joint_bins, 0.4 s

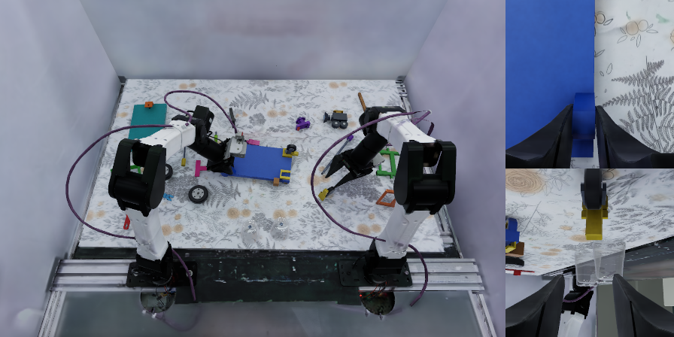R joints 0 104 75 -73 -24 57, 260 -209 90, -21 39 -89, -86 -50 -1, 36. L joints -17 107 73 -47 45 79, 319 112 54, -10 -71 -70, -99 14 -1, 14. Camera -194 36 937, 50 1 -86, 0 -100 -1

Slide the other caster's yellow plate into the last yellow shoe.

128 129 127 129 127 128 102 128 128 128 128 128 128 0
